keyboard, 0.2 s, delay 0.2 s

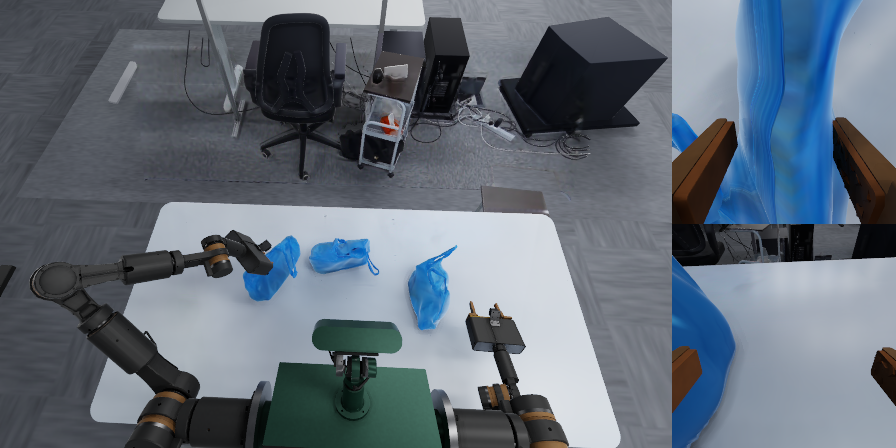R 478 1079 309, 5 37 93, 100 3 -7, 72. L -227 1013 449, 29 92 26, 66 0 -75, 38. Camera 1210, 0 87 50, 100 0 0

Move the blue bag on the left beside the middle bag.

L> d21 f2 w54 q5 x38
